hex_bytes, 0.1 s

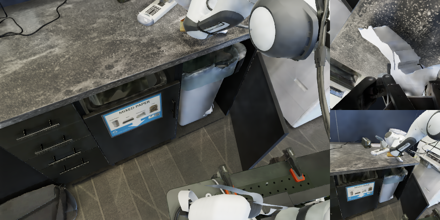R 206 637 840, 52 72 46, -84 34 42, 38. Camera 685, 0 85 52, 100 0 0

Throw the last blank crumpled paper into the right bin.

7E07E97D6800800800FFD
